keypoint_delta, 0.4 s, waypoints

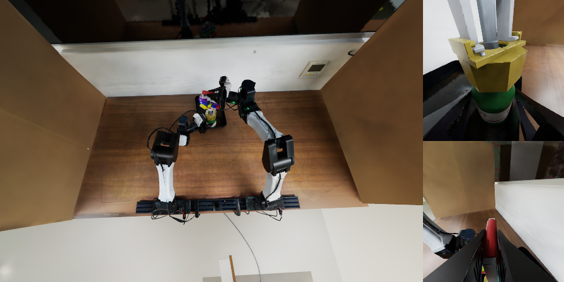R -14 597 484, -96 3 29, 29 6 96, 19. L -26 839 472, 83 18 52, 53 1 -85, 66. Camera 910, -1 93 37, 100 1 0

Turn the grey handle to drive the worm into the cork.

R483501456535501592536497551 L500500500478500534522500466
